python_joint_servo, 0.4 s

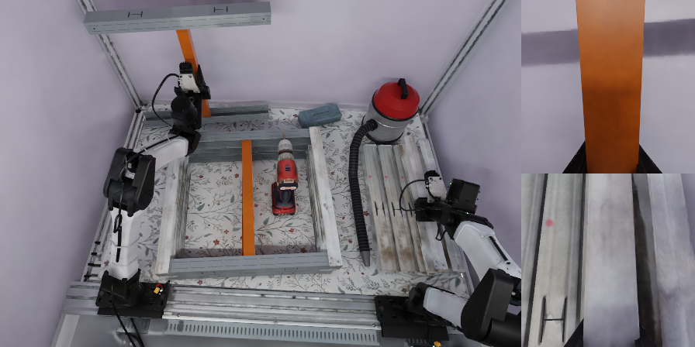R joints -16 73 35 -18 -7 -16, 302 -461 80, 58 -4 -82, 3 -100 7, 34. L joints -16 134 95 55 -20 6, 642 270 283, 96 7 28, 7 -100 0, 31. Camera -99 15 955, 49 3 -87, 5 -100 -1
right.servo_j([-0.276, 1.267, 0.606, -0.313, -0.122, -0.287])
right.gripper.move(0.034)
left.servo_j([-0.284, 2.339, 1.659, 0.967, -0.349, 0.108])
left.gripper.move(0.031)

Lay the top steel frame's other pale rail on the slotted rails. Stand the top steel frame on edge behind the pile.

right.servo_j([-0.258, 1.305, 0.565, -0.241, -0.106, -0.276])
right.gripper.move(0.013)
left.servo_j([-0.263, 2.416, 1.760, 0.907, -0.285, 0.077])
left.gripper.move(0.010)
